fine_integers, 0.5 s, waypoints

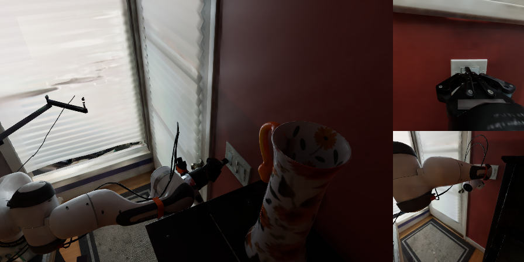R 872 -47 410, 92 37 12, -12 -2 99, 1. Camera 551 -798 1178, 20 77 -60, 97 -25 1
87240,-4678,41008,9175,13841,15307,111

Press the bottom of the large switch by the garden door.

88729,-4688,40292,9419,13785,15407,48
